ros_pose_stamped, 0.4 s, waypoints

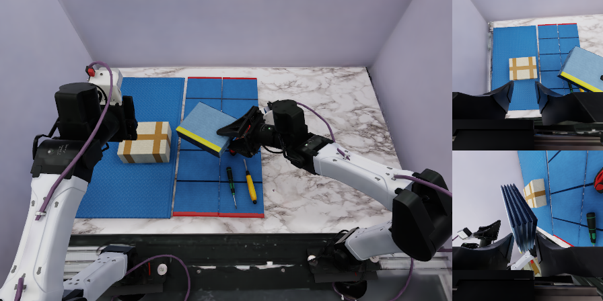R 310 14 212, 50 77 -40, -23 -32 -92, 47. L 316 275 296, 84 -7 -54, -10 -100 -1, 48. Camera -94 40 851, 49 -3 -87, -6 -100 0
right_pose: {position: {x: 0.3105, y: 0.0140, z: 0.2118}, orientation: {x: -0.799, y: 0.246, z: -0.151, w: 0.528}}
right_gripper: {position: 0.0465}
left_pose: {position: {x: 0.3160, y: 0.2750, z: 0.2963}, orientation: {x: 0.876, y: -0.045, z: 0.480, w: 0.017}}
left_gripper: {position: 0.0480}

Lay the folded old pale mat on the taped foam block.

right_pose: {position: {x: 0.3163, y: 0.0243, z: 0.2392}, orientation: {x: -0.766, y: 0.230, z: -0.172, w: 0.575}}
right_gripper: {position: 0.0049}
left_pose: {position: {x: 0.3158, y: 0.2745, z: 0.2963}, orientation: {x: 0.878, y: -0.046, z: 0.476, w: 0.019}}
left_gripper: {position: 0.0483}
